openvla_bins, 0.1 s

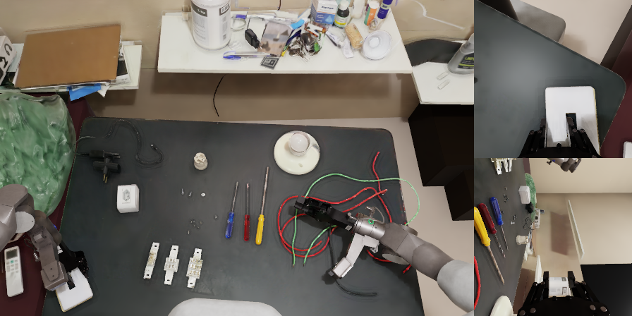R 161 114 1092, -92 -37 16, 1 -42 -91, 29. L -420 314 1143, 25 76 60, -87 44 -20, 32. Camera 1198, 0 -42 -91

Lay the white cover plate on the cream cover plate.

128 128 128 128 128 128 110 128 128 129 128 128 128 0
